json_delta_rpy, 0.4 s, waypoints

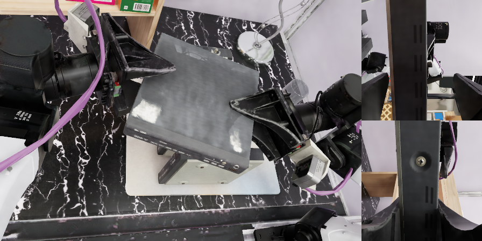R 200 -35 327, -19 98 -1, 1 1 100, 33. L 254 88 336, 28 -96 0, 1 0 100, 77. Camera 5 202 697, 42 -33 -85, -14 -94 29

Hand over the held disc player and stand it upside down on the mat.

{"right": {"position": {"x": 36.4, "y": -41.5, "z": 50.8}, "rotation": {"roll": 0.1, "pitch": -6.2, "yaw": -16.5}, "grip": 0.00}, "left": {"position": {"x": 40.6, "y": 55.7, "z": -2.1}, "rotation": {"roll": 0.3, "pitch": 0.1, "yaw": 12.5}, "grip": 1.00}}
